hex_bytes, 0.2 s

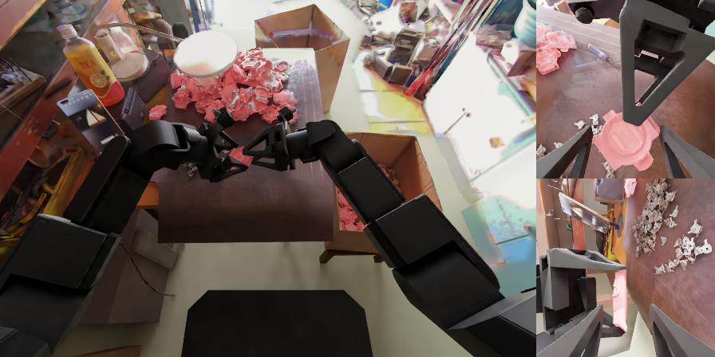R -39 447 322, -95 32 -2, 32 94 12, 44. L -71 445 318, 71 64 29, 38 -1 -92, 65. Base. Camera 921, 0 86 50, 100 0 0

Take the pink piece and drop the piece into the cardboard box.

7FF8168487FA7FE80D8C1800800800800800800B1E800800800
